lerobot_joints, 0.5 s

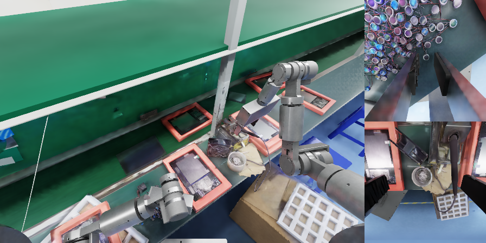R joints 149 -80 -92 -85 4 138 -19, 577 -285 267, 12 8 -99, 54 -84 0, 96. L joints 67 111 -37 -73 -4 110 -61, 304 38 31, 0 0 -100, -21 -98 0, 19. Torso joints 64. Base. Camera 61 0 842, 69 0 -72, 0 -100 1
{"right_j1.pos": 148.6, "right_j2.pos": -80.4, "right_j3.pos": -92.2, "right_j4.pos": -85.4, "right_j5.pos": 4.3, "right_j6.pos": 137.8, "right_j7.pos": -19.3, "right_grip.pos": 100, "left_j1.pos": 66.7, "left_j2.pos": 110.9, "left_j3.pos": -37.5, "left_j4.pos": -72.9, "left_j5.pos": -4.2, "left_j6.pos": 110.2, "left_j7.pos": -60.7, "left_grip.pos": 20, "t1.pos": 64.3, "forward.pos": 0.0, "left.pos": 0.0, "turn_left.pos": 0.0}

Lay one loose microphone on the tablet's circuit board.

{"right_j1.pos": 148.6, "right_j2.pos": -80.4, "right_j3.pos": -92.2, "right_j4.pos": -85.4, "right_j5.pos": 4.3, "right_j6.pos": 137.8, "right_j7.pos": -19.3, "right_grip.pos": 100, "left_j1.pos": 66.2, "left_j2.pos": 108.6, "left_j3.pos": -34.5, "left_j4.pos": -71.8, "left_j5.pos": -7.9, "left_j6.pos": 107.4, "left_j7.pos": -69.0, "left_grip.pos": 18, "t1.pos": 64.3, "forward.pos": -0.1, "left.pos": -0.1, "turn_left.pos": 0.0}
